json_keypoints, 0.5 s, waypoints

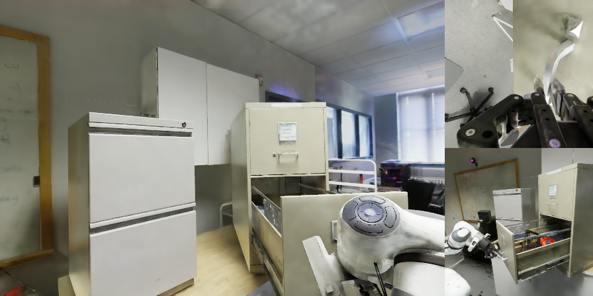R 292 -71 225, 33 -66 -68, 63 -38 68, 12. Camera 43 514 555, 81 -58 2, -58 -81 -3
{"arm": {"points": [252.1, 8.0, 306.3, 282.0, -64.5, 214.1, 301.9, -76.7, 235.6]}}

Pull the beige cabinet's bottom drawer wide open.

{"arm": {"points": [224.3, 25.7, 303.7, 257.1, -45.9, 212.6, 270.1, -54.0, 225.8]}}
